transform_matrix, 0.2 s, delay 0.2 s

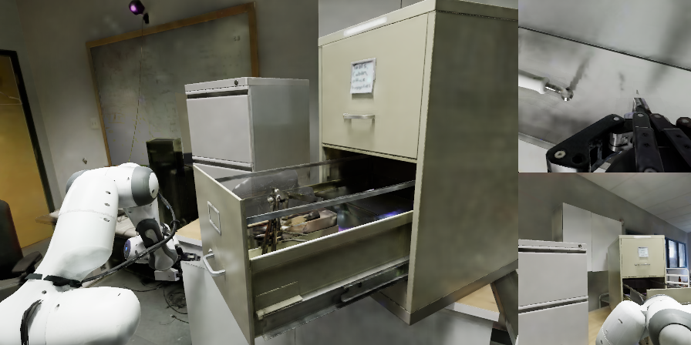R 645 347 -89, 85 -15 -51, 0 96 -28, 0. Camera -168 -551 589, 81 54 -24, 54 -84 -5
matrix: -0.532 0.001 0.847 0.645 -0.234 0.961 -0.149 0.347 -0.814 -0.277 -0.511 -0.089; gripper: 0.000

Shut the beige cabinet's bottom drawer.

matrix: -0.621 0.116 0.775 0.571 -0.169 0.946 -0.277 0.294 -0.766 -0.303 -0.567 -0.012
